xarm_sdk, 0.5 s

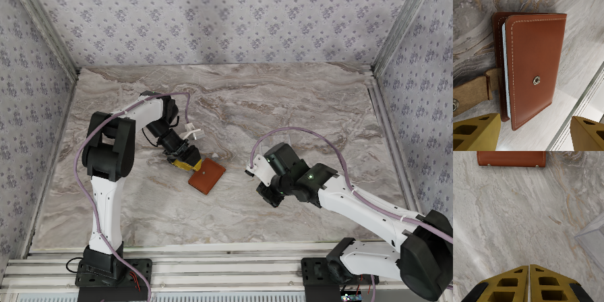R 209 -103 109, 32 39 -86, 82 -57 4, 0. L 302 104 52, -46 -56 -69, -37 -59 72, 50. Camera -166 -7 970, 50 0 -87, 0 -100 -1
right.set_servo_cartesian([209.3, -103.1, 109.2, 177.0, -30.3, 56.7])
right.set_gripper_position(0)
left.set_servo_cartesian([302.3, 103.7, 51.6, 133.8, 4.0, -35.9])
left.set_gripper_position(455)

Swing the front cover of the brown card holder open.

right.set_servo_cartesian([213.9, -96.0, 130.3, 179.7, -34.7, 53.4])
left.set_servo_cartesian([307.9, 101.8, 64.8, 135.1, 1.0, -35.3])
left.set_gripper_position(460)
